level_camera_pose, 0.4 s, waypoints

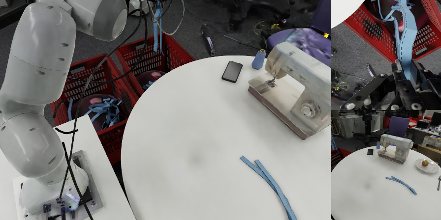R -31 509 1051, 11 93 36, -98 4 18, 19. Camera 843, 0 77 64, 100 0 0
R492627513511593536402504518019

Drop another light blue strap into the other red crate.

R486657536514588545401509512000
